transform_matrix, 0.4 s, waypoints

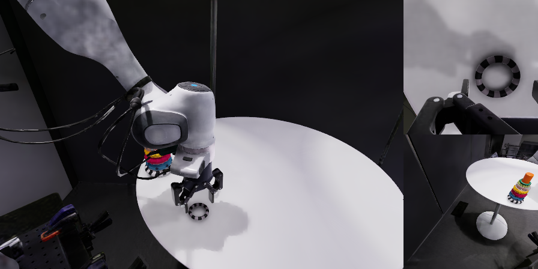R 470 -175 32, 0 1 -100, 95 -31 0, 77. Camera 190 -492 494, 60 64 -48, 72 -69 -2
matrix: 0.307 0.952 -0.002 0.470 0.952 -0.307 0.006 -0.175 0.005 -0.004 -1.000 0.032; gripper: 0.077

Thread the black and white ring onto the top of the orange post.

matrix: 0.306 0.952 -0.003 0.471 0.952 -0.306 0.007 -0.174 0.006 -0.005 -1.000 0.010
